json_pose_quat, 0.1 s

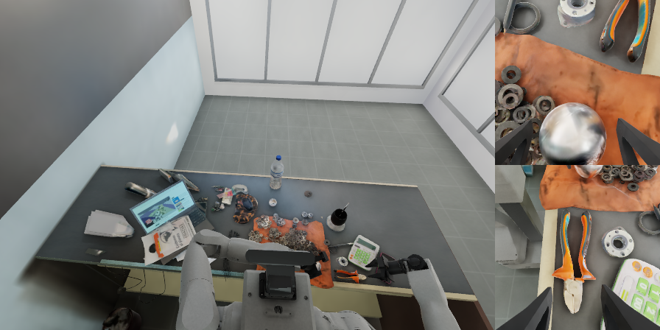R 309 -501 94, 3 71 -71, 100 -4 1, 41. L 341 -262 36, 17 -63 -76, -97 -26 0, 75. Camera -67 67 1247, 67 4 -74, 5 -100 -1
{"right": {"position": [0.309, -0.501, 0.094], "rotation": [0.263, -0.665, -0.641, -0.279], "gripper": 0.041}, "left": {"position": [0.341, -0.262, 0.036], "rotation": [0.213, 0.743, -0.571, 0.276], "gripper": 0.075}}

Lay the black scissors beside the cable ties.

{"right": {"gripper": 0.043}, "left": {"position": [0.340, -0.256, 0.045], "rotation": [0.212, 0.745, -0.571, 0.274], "gripper": 0.082}}
